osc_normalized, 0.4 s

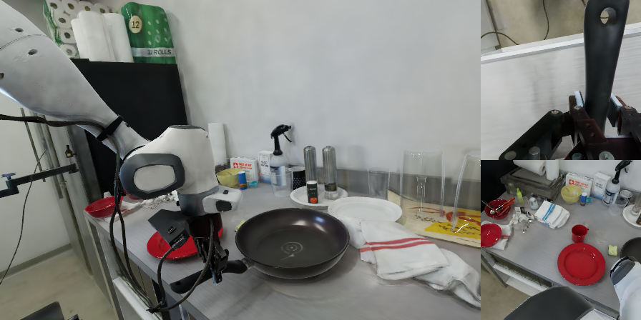R 455 -206 60, -1 -1 -100, 17 99 -1, 25. Camera 199 -615 426, 67 71 -22, 70 -70 -14

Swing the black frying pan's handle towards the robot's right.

[-0.040, -0.398, 0.000, 0.001, -0.001, 0.376, 1.00]
